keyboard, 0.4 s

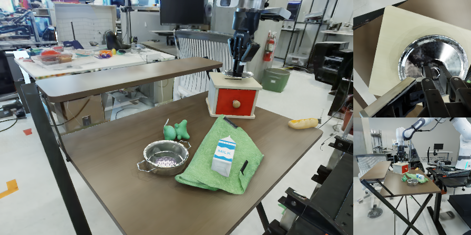R 206 162 680, 2 100 0, 30 -1 -95, 17. Camera 312, 2 46 89, 100 -5 0

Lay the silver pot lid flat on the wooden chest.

> d1 f8 s2 x17
